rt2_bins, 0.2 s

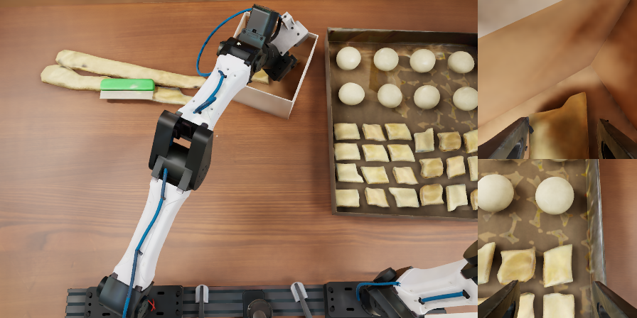R 315 -528 124, 64 -1 -77, -2 -100 0, 51. L 569 -96 29, 39 -55 -74, -80 -59 2, 47. Camera 38 27 919, 29 0 -96, -2 -100 -1

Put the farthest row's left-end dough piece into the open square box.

0 128 128 128 128 128 128 113 127 129 145 126 125 128 125
